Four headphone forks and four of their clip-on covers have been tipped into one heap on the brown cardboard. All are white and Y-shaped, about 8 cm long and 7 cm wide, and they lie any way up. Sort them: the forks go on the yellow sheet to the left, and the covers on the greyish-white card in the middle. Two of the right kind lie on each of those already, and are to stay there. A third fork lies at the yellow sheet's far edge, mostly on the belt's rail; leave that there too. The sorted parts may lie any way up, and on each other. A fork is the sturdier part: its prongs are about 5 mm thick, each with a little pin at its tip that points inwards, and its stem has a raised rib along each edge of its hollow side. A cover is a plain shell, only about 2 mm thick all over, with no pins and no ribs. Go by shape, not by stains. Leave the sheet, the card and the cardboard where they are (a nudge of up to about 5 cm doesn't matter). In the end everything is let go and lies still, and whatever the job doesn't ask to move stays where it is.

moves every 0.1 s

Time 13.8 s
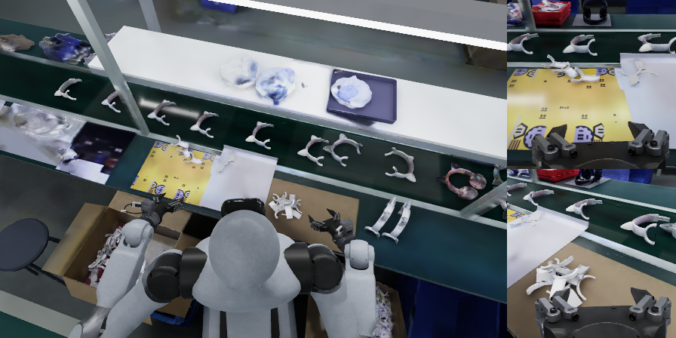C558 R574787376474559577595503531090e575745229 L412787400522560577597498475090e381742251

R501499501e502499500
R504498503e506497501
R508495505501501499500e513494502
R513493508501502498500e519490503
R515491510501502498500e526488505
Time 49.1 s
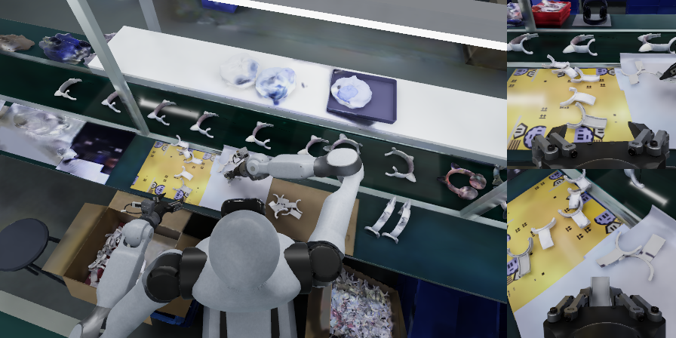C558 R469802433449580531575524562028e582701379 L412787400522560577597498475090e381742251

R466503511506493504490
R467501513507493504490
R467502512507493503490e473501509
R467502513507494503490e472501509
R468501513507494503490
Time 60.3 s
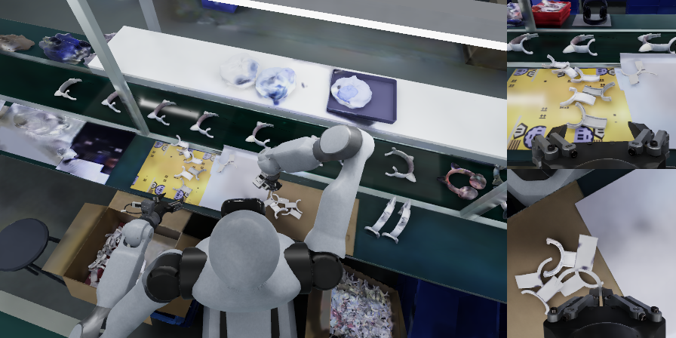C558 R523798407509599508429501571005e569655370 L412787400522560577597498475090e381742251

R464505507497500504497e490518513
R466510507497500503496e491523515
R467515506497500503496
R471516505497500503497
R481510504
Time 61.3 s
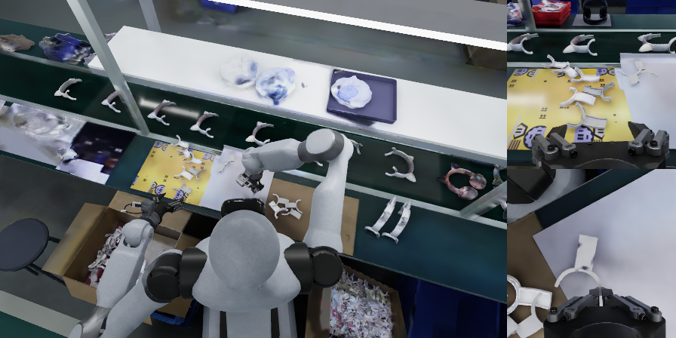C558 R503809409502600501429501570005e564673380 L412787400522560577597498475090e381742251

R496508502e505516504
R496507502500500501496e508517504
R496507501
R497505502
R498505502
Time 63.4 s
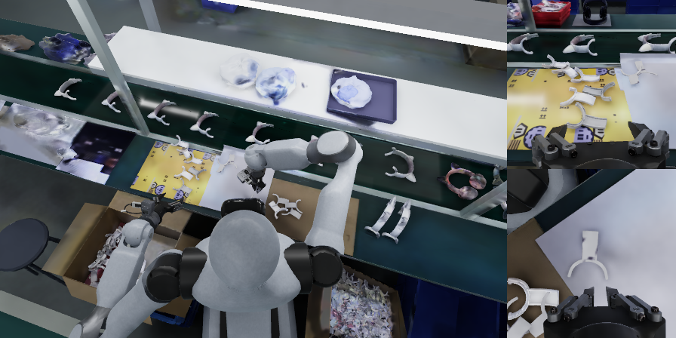C558 R508804409502600500440501580018e573674378 L412787400522560577597498475090e381742251

R523497488500511500500
R523499488500511500523
R528499488500515500523
R524500490499512500516e515489490
R523500489499511501500e511486489
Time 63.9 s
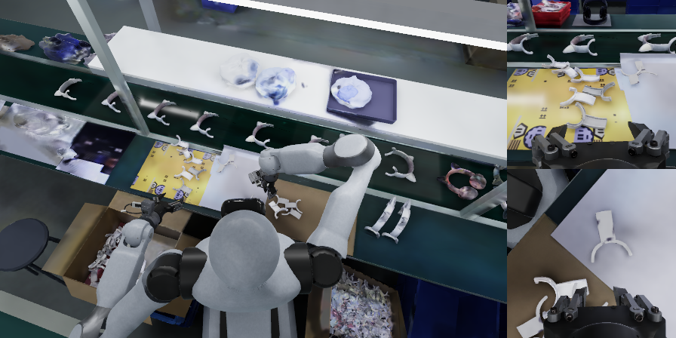C558 R520804404501600499460501592041e585672372 L412787400522560577597498475090e381742251

R531499489500515500500
R526500490500512499500
R522500489500511500500e511490489
R525500489500514500500e511485487
R527500491500512499500
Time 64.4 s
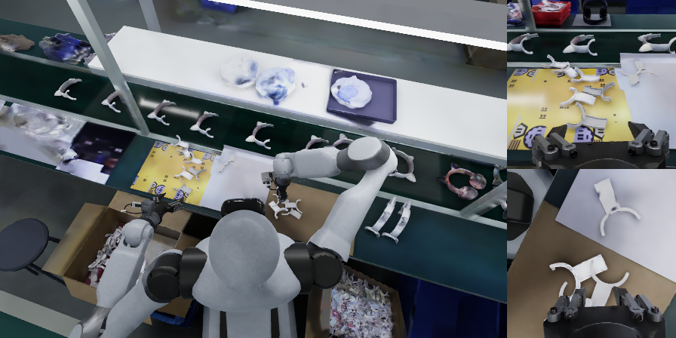C558 R535804400502600500484501599041e592668366 L412787400522560577597498475090e381742251

R520499492499509500500
R516499492499508500500e502487492
R514500494500507500500e495482494
R513499495500505499500
R510499495500505500500
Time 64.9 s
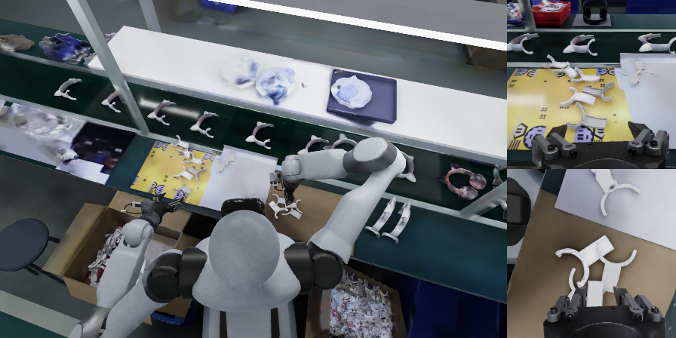C558 R542805397502600499497501600041e594663363 L412787400522560577597498475090e381742251

R505499497500503500500e491486498
R504499497500502500500e483482501
R507498499501502499500
R507500497500503500500
R505500496499503500500e488488500
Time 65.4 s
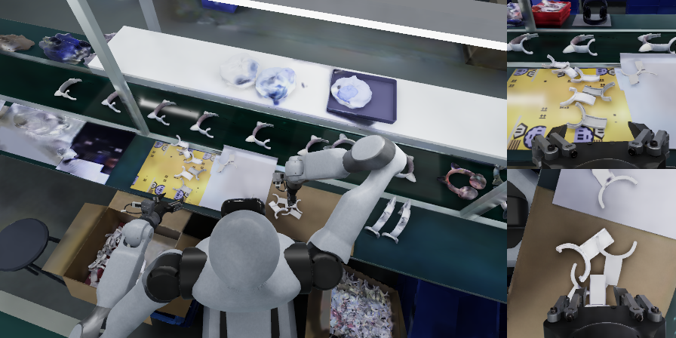C558 R545805395501600499502501600041e592659362 L412787400522560577597498475090e381742251

R505499497500503500500e483484501
R505498500
R503499498
Re495496501
Re494496501
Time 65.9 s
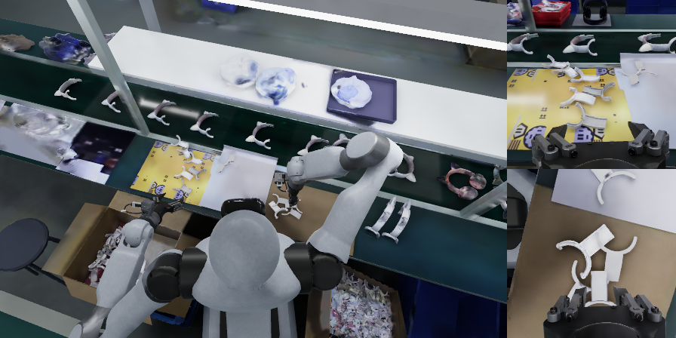C558 R547805395501600499504501600041e587656362 L412787400522560577597498475090e381742251

hold
hold
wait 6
R499513500
R499526500
R500523498e485510515
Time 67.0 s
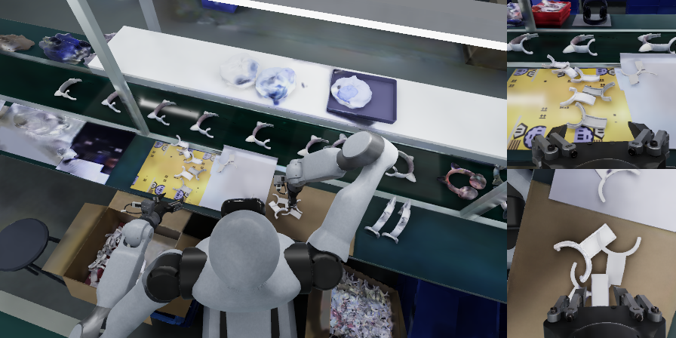C558 R546810395501600499504501600041e585658365 L412787400522560577597498475090e381742251

R500512500e483501510
R502505502500500499475
R502502501500500500475
R501501501500500500482
R501501501500500500490
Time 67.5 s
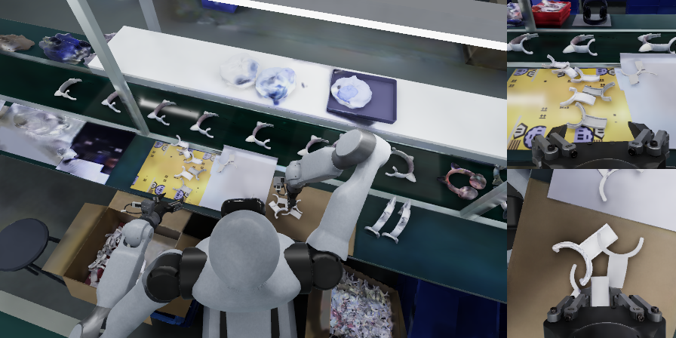C558 R546812395501600499503501600026e582657367 L412787400522560577597498475090e381742251

R501501501500500500490
R501501501500500500490
R501485500
R501470500
R499467502
R499473500e490475486
R500486499e490484493
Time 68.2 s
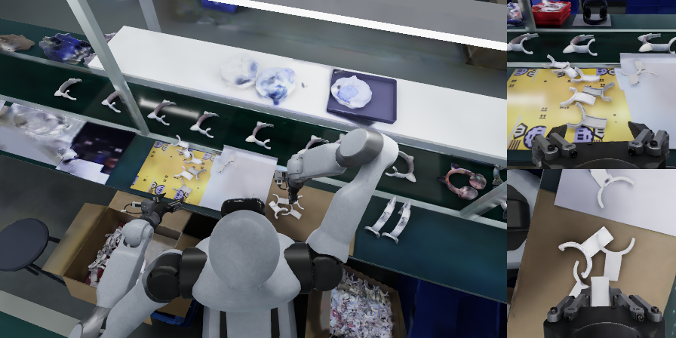C558 R546801395501600499504501600026e581649361 L412787400522560577597498475090e381742251

R501495499
R501500498
hold
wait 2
R486499507500499500490
R473499515500497500490
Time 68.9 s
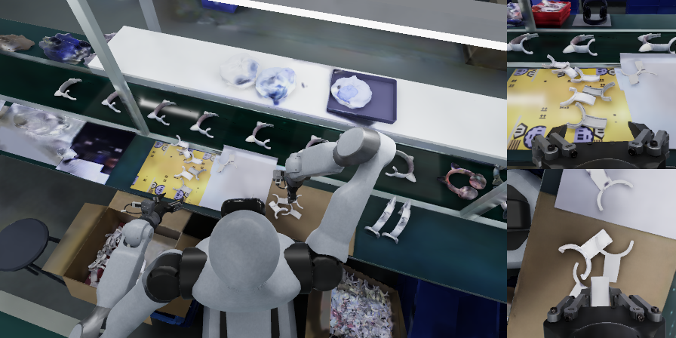C558 R543800397501600499502501600026e578648362 L412787400522560577597498475090e381742251

R467500520500496500490
R469501520500496500490
R468501521500495500490
R468500521500495500490
R468501521501495500490
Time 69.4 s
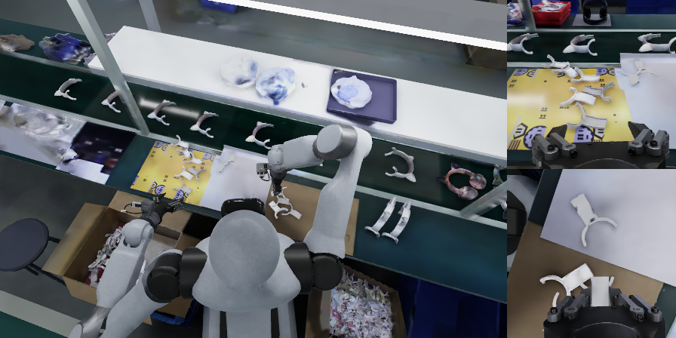C558 R527800406502600498494502600026e566652369 L412787400522560577597498475090e381742251

R468503520501495500490
R468503519500496500490
R468505520500496501490e487519513
R468506521501495501490e489522514
R470507518500496501490
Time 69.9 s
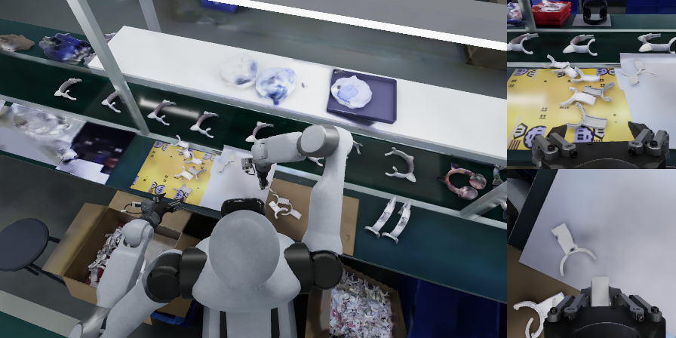C558 R511802415502600499485502599026e557659375 L412787400522560577597498475090e381742251

R479504512
R486508510500498500490
R488512508e501520509
R488513506e504522509
R490510504500500501490
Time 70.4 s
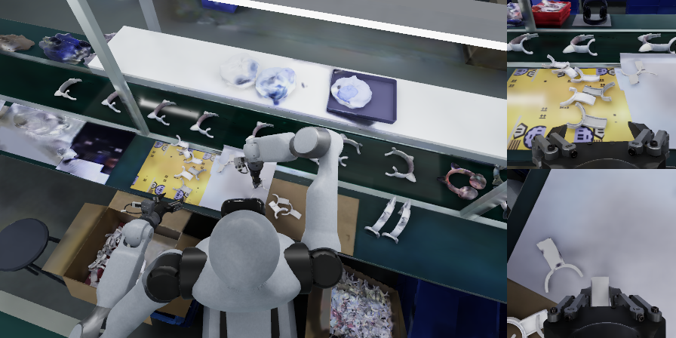C558 R505807420502600498482502598026e554667379 L412787400522560577597498475090e381742251

R492508504
R493507504500499500490
R494505504e504512504
R495504503e507512504
R496503501
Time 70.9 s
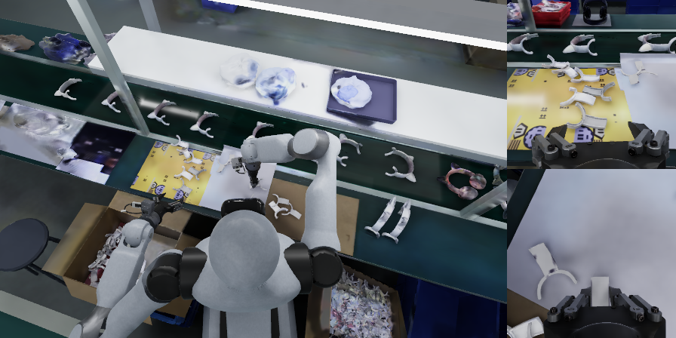C558 R502809421502600499481502598026e553672381 L412787400522560577597498475090e381742251

R498504500
R499505501
R499506501
R499504501501499500515
R499502500500499500515e505505501
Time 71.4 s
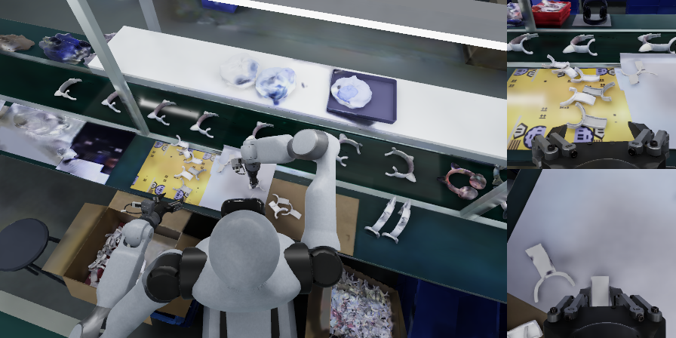C558 R502811421502600499480501598033e553673381 L412787400522560577597498475090e381742251

R499501499500500500511e505504501
hold
hold
hold
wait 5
R506482496500503501500
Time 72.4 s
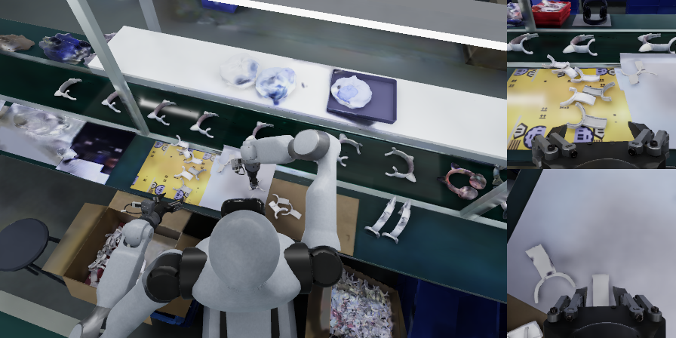C558 R502810421502600499482502598039e556673381 L412787400522560577597498475090e381742251

R511464492501507502500
R519471489502510502500
R525490480501511502500
R529501474500512502500e525484487
R529501476500512503500e520481485
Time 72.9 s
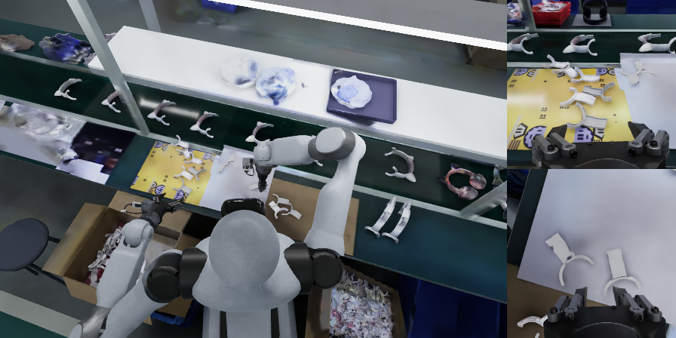C558 R513802413497600501502499600039e570664375 L412787400522560577597498475090e381742251

R532501478501511502500
R532502478501512502500
R529502475500512502500e520486484
R529501476500512503500e513481483
R531501478500512502500
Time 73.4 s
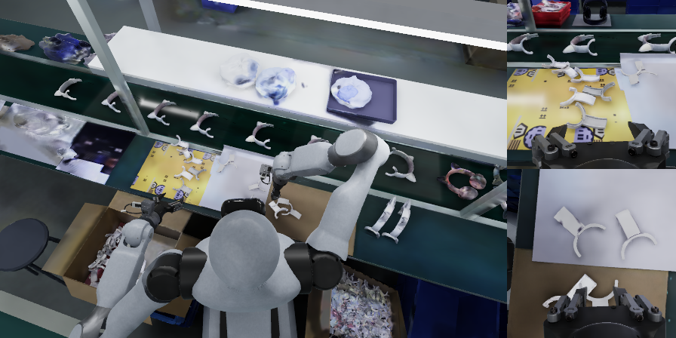C558 R529803402493600504525498597039e582658366 L412787400522560577597498475090e381742251

R532502477500513502500
R530502477500512503500e518488481
R529501477500512503500e512485481
R530501480500511502500
R524502482499510503500
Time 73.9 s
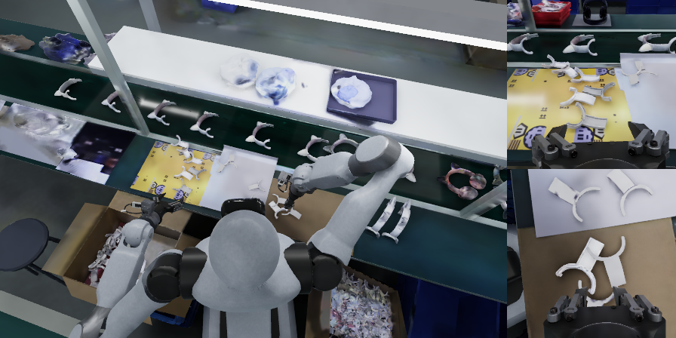C558 R544805391488599506545500589039e593654357 L412787400522560577597498475090e381742251

R519501486500508502500e510494487
R515500489500506501500e503492491
R514500490500505501500
R509500495500504501500
R507501496500503500500e500497497
